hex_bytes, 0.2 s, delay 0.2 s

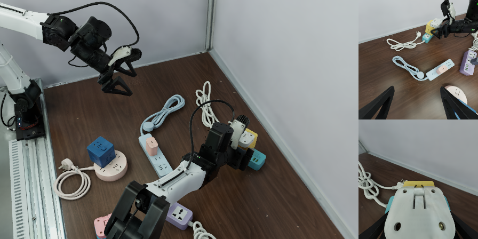R 186 821 668, 57 46 68, 76 0 -64, 85. L -146 689 801, 72 69 -5, -5 -1 -100, 87. Camera 896, 0 73 69, 100 0 0

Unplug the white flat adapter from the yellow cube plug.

7EC7FA8188008008001578008008008008008000ED
